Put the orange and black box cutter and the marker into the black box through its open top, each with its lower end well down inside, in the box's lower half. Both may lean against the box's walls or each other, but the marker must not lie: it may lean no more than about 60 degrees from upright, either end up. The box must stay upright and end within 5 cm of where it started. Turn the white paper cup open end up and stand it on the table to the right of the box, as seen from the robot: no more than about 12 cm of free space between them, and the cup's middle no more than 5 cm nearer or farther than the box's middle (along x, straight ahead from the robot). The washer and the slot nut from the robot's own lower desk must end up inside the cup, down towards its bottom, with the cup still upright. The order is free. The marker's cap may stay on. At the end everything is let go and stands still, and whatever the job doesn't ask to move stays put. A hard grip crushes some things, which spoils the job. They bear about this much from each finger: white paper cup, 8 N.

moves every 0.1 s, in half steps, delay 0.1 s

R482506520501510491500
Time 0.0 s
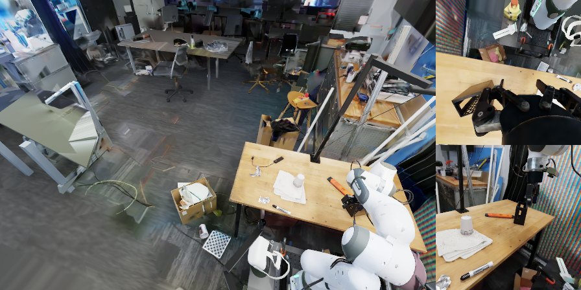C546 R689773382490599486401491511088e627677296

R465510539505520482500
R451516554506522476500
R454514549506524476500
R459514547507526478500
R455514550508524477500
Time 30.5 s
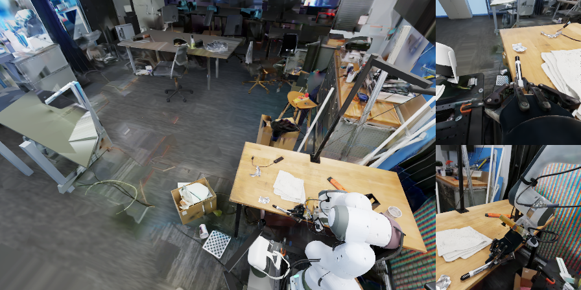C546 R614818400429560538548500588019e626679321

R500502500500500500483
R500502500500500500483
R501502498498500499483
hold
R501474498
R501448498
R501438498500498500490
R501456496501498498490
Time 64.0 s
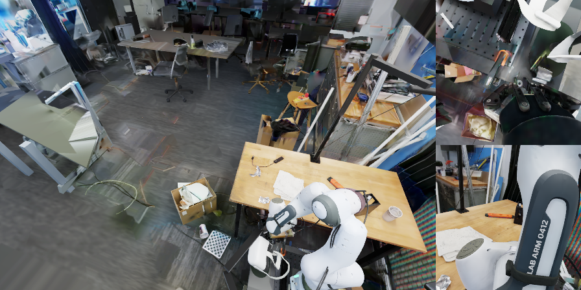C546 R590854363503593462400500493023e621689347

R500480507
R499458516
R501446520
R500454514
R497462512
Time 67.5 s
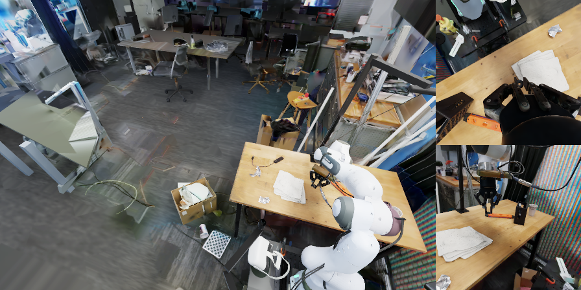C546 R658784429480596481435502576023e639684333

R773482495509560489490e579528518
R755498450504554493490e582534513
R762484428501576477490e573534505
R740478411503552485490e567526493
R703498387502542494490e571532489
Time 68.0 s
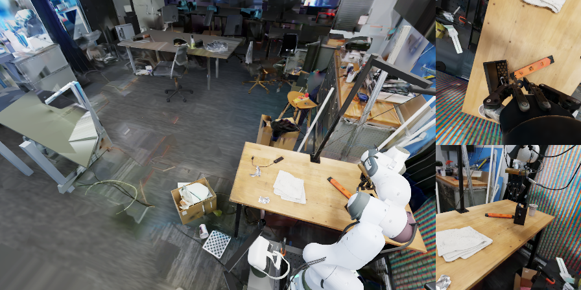C546 R736779416489599499496501600023e657690334

R671492406498554482490e551530495
R705482355498552482490e559530479
R622498394500528493490e545522482
R525500490498508496490e512510503
R491496518
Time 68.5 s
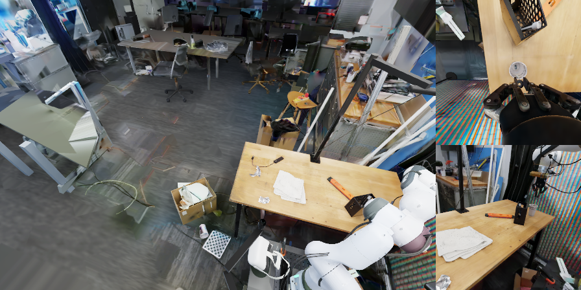C546 R775778390499600501531500595023e672697330

R499498494
R502504489
R496502502
R498500503
hold
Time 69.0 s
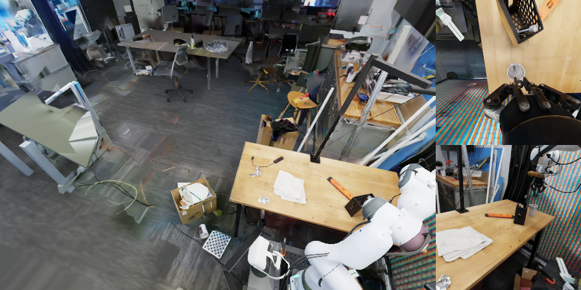C546 R774778391500600500531500595023e671697331

hold
hold
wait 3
R503524499
R504550498
R507570497
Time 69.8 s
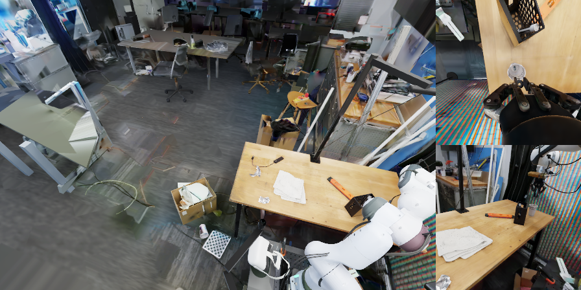C546 R774781391500600500532500595023e671697331

R508568498
R504534498
R503530499
R501530498
R503542499
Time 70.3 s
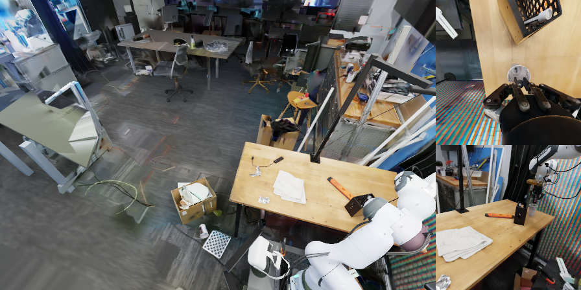C546 R775793390500600500532500595023e674699332

R504526501
R503516499
R500514500
R500522500
R502520501
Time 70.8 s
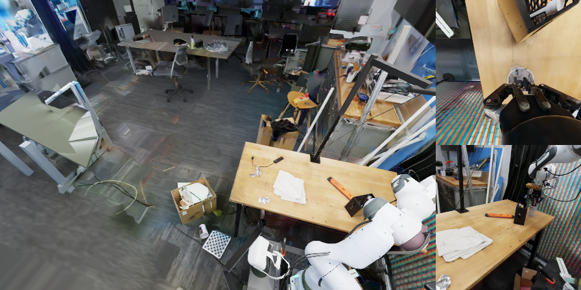C546 R775800390500600500532500595023e675701333

R502514501
R502514501
R502516501
R502514501
R500506500
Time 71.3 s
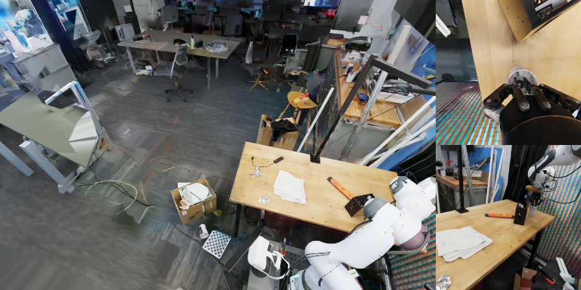C546 R775804390500600500532500595023e676702333

hold
hold
hold
R500500500500500500514
R500498500500500500505
R500498500500500500505
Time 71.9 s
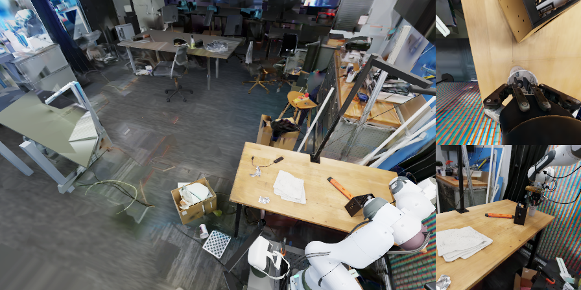C546 R775804390500600500532500595027e676702333

hold
R500466500
R499430502
R483396515498506503533
R468396531495512504533
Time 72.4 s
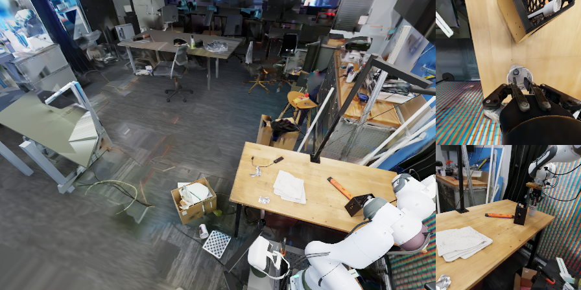C546 R775795391500600500532500595029e674700333

R454416556493520503529
R448428561492524502520
R444432564492524502510
R444430564492522502500
R448442557493520500500
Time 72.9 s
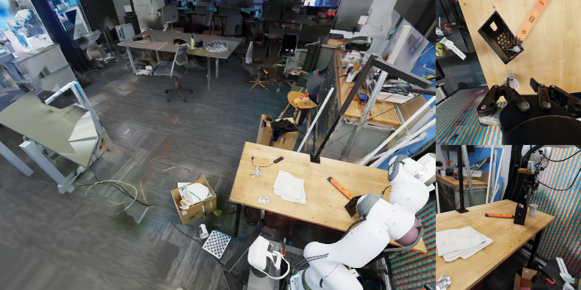C546 R762773406497600495549505587060e668697336

R455454550494518498500
R462482547492516497500
R459496547492516497500
R460516550493516496500
R462522547494514494500
